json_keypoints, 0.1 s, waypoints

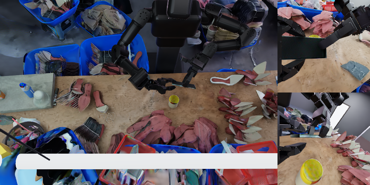R 389 1 150, -25 89 -39, 65 -14 -75, 35. L 394 69 144, 54 -47 -70, -73 15 -67, 75. Camera 1235 -268 1668, -46 0 -89, 0 100 0
{"right": {"points": [418.8, -105.6, 196.8, 370.7, 4.7, 170.9, 406.4, -2.9, 130.1]}, "left": {"points": [328.8, 124.5, 227.6, 359.1, 75.8, 111.9, 428.6, 61.4, 175.4]}}

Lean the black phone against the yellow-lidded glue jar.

{"right": {"points": [417.0, -104.8, 196.2, 381.3, 3.6, 157.9, 394.6, 0.8, 142.7]}, "left": {"points": [329.1, 125.8, 226.8, 374.4, 74.0, 124.8, 413.8, 65.8, 160.8]}}
